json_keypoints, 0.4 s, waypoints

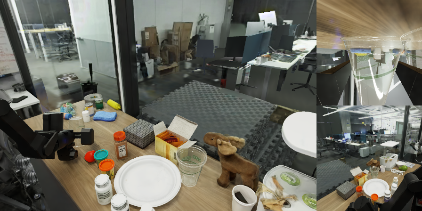R 479 349 56, 69 60 -39, -66 76 0, 76. Camera 223 -361 510, 65 61 -44, 68 -73 -1
{"arm": {"points": [396.3, 276.5, 103.7, 510.9, 312.7, 56.3, 448.0, 385.1, 56.4]}}

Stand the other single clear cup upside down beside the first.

{"arm": {"points": [395.5, 276.4, 102.3, 514.1, 308.8, 56.5, 444.8, 389.0, 56.3]}}
